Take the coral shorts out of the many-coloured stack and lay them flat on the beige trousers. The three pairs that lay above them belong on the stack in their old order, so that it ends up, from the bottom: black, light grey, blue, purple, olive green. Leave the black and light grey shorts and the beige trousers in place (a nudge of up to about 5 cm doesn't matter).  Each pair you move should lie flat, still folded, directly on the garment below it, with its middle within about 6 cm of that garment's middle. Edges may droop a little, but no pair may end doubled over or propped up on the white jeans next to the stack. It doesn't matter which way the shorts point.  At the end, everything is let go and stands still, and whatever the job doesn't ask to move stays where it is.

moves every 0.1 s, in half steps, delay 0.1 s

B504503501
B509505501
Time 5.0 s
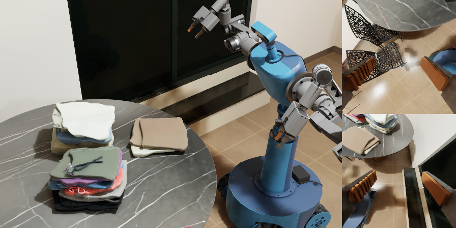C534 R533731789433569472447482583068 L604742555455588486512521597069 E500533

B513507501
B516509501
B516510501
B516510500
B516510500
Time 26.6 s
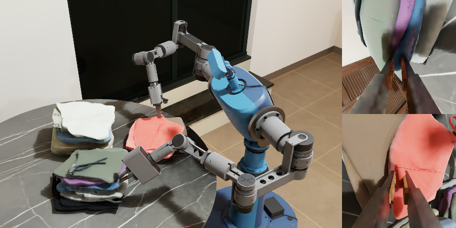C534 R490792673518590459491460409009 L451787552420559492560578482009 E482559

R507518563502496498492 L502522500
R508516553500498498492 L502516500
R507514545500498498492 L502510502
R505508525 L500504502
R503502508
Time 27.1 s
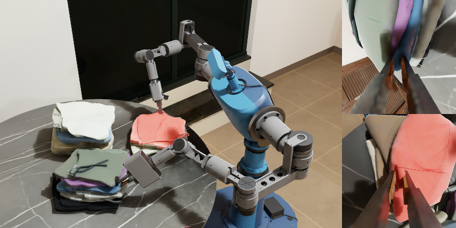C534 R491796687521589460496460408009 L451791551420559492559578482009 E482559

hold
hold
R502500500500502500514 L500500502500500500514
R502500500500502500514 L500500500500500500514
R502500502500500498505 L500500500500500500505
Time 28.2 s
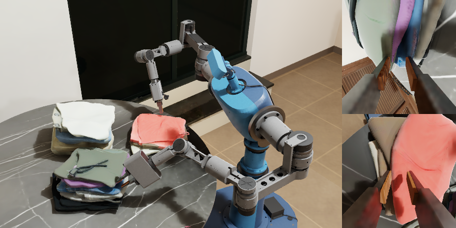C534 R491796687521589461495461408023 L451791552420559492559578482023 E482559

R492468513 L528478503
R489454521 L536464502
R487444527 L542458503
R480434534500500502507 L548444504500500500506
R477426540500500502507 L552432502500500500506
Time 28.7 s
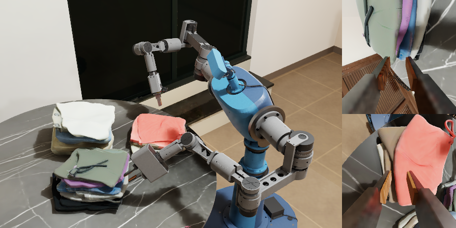C534 R489785693522589461495461408025 L460783553420559492559579482025 E482559

R477422542500500500507 L554428502500500500507
R477424540500500500505 L554428504500500500506
R487456523 L530460502
R498488504 L506490499
hold
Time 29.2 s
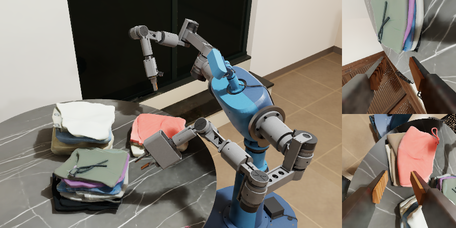C534 R484770701521589461494461408034 L471768555419559493559579481033 E482559

hold
hold
hold
hold
hold
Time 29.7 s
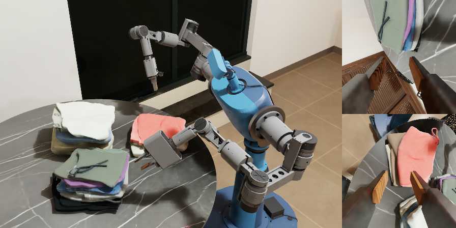C534 R484770701521589461495461408034 L471768554419559493559579482033 E482559

hold
hold
hold
hold
hold
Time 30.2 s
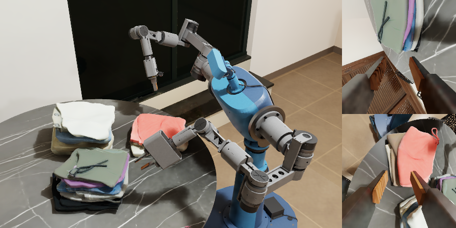C534 R484770701521589461495461408034 L471768554419559493559579482033 E482559

hold
hold
hold
hold
hold
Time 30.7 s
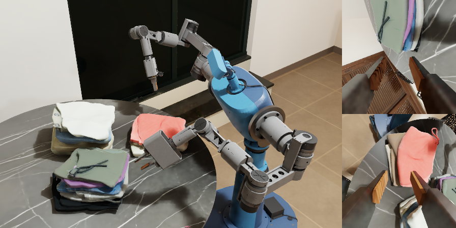C534 R484770701521589461495461408034 L471768554419559493559579482033 E482559

done
